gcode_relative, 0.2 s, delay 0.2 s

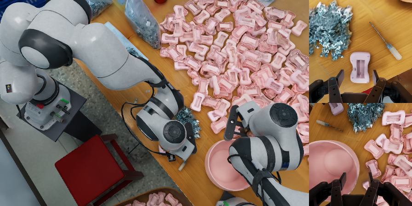R 249 -311 163, 1 0 -100, 97 24 1, 57. L 87 -89 37, 0 0 -100, -75 -66 0, 70. Camera -61 -114 1125, 25 16 -96, 53 -85 0

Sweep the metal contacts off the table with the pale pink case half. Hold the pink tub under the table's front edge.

T1 G91 G1 X-0.7 Y-0.2 Z-8.1 A-0.2 B0.2 C0.7 S57.0
T2 G91 G1 X-0.3 Y-0.1 Z-2.7 A0.0 B0.0 C0.0 S70.0
